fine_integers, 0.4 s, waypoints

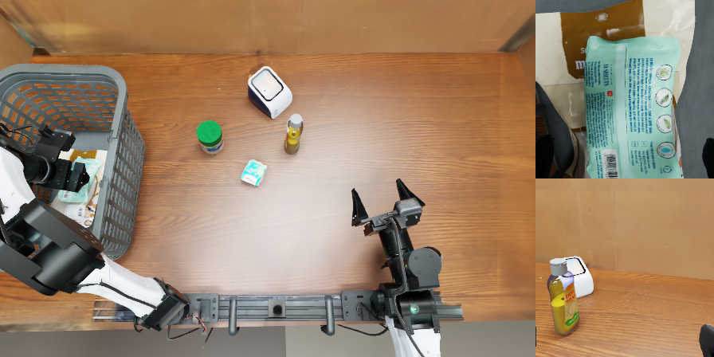R 242 -212 199, 98 20 0, 20 -98 1, 98. L 315 515 121, 24 -2 -97, -20 -98 -3, 87. Camera 29 34 896, 33 -1 -95, -2 -100 0
24160,-21217,19946,-21203,-2178,-21196,9800,31533,51479,12093,-30952,3126,-3770,8729

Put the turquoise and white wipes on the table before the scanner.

24159,-21223,19961,-21194,-2181,-21216,9800,31480,51350,7482,-31109,2365,-3565,8810
